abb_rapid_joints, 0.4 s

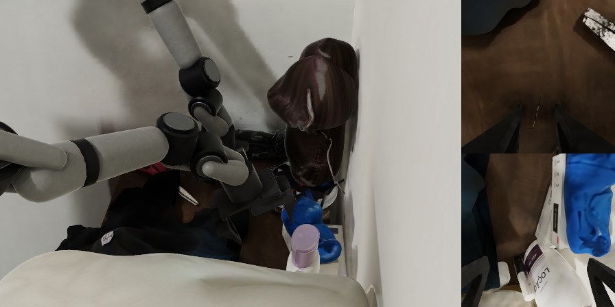R joints -49 32 -62 -93 -26 29 -54, 540 -68 139, 34 13 -93, 88 30 36, 89. L joints -69 24 -111 -62 25 11 -33, 432 204 13, 2 0 -100, -98 17 -2, 30. Camera 597 -948 934, -10 80 -59, 99 13 0
T_ROB_R: MoveAbsJ [-49.3,32.1,-62.4,-93.3,-26.4,29.2,-54.1], vmax, fine, tool0;
T_ROB_R: g_MoveTo 88.9;
T_ROB_L: MoveAbsJ [-69.1,24.0,-111.3,-61.7,25.3,11.5,-33.1], vmax, fine, tool0;
T_ROB_L: g_MoveTo 30.4;

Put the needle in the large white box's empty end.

T_ROB_L: MoveAbsJ [-68.7,23.9,-111.3,-61.4,25.0,10.9,-32.5], vmax, fine, tool0;
T_ROB_L: g_MoveTo 30.6;
